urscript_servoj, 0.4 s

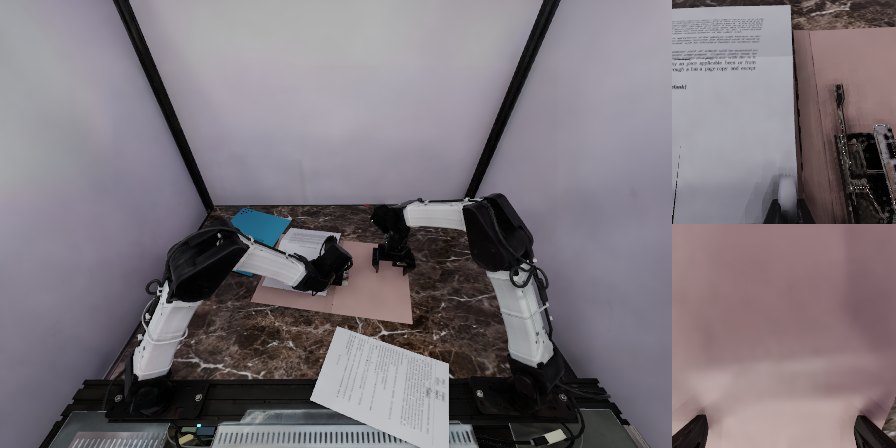R joints 35 128 96 -57 1 40, 364 -176 14, 1 0 -100, -14 -99 0, 85. L joints -56 127 77 1 -34 -32, 370 26 19, 75 -12 -65, -17 -99 -1, 8. Camera -165 3 675, 76 0 -65, 0 -100 -1
servoj([0.6039, 2.2387, 1.6824, -0.9950, 0.0177, 0.6928]) # right
rq_move(30) # right
servoj([-0.9743, 2.2206, 1.3447, 0.0149, -0.5934, -0.5661]) # left
rq_move(233) # left

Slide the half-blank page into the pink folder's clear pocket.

servoj([0.6086, 2.2928, 1.6683, -1.0174, 0.0141, 0.6882]) # right
rq_move(29) # right
servoj([-0.9832, 2.2008, 1.3503, -0.0624, -0.5762, -0.6086]) # left
rq_move(255) # left
